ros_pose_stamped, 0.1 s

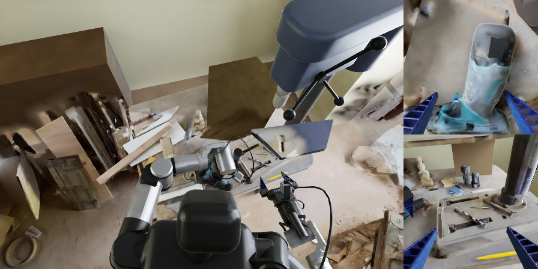R 346 -322 126, 94 26 -25, 26 -97 -2, 103. L 379 -80 33, 6 0 -100, -88 48 -5, 102. Camera -28 -19 1212, 48 2 -88, 3 -100 -1
right_pose: {position: {x: 0.3464, y: -0.3220, z: 0.1259}, orientation: {x: -0.783, y: -0.098, z: -0.608, w: 0.087}}
right_gripper: {position: 0.1034}
left_pose: {position: {x: 0.3792, y: -0.0795, z: 0.0327}, orientation: {x: -0.511, y: 0.859, z: -0.016, w: 0.024}}
left_gripper: {position: 0.1023}

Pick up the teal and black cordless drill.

left_pose: {position: {x: 0.3836, y: -0.0786, z: 0.0357}, orientation: {x: -0.522, y: 0.853, z: -0.010, w: 0.022}}
left_gripper: {position: 0.1034}
